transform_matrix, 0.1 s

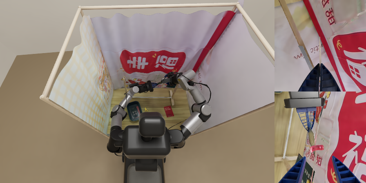R 535 -220 491, 49 32 -81, 81 17 55, 49. L 577 -154 343, 39 -89 -23, 90 31 32, 1. Camera -108 45 1456, 47 1 -88, -1 -100 -2
right matrix: -0.317 0.815 0.486 0.535 0.933 0.174 0.316 -0.220 0.173 0.554 -0.815 0.491; gripper: 0.049
left matrix: 0.216 0.895 0.390 0.577 0.328 0.309 -0.893 -0.154 -0.920 0.320 -0.227 0.343; gripper: 0.001

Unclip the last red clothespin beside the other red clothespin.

right matrix: -0.335 0.828 0.449 0.542 0.925 0.199 0.322 -0.213 0.177 0.524 -0.833 0.474; gripper: 0.050
left matrix: 0.216 0.896 0.388 0.576 0.328 0.308 -0.893 -0.154 -0.919 0.321 -0.227 0.343; gripper: 0.000
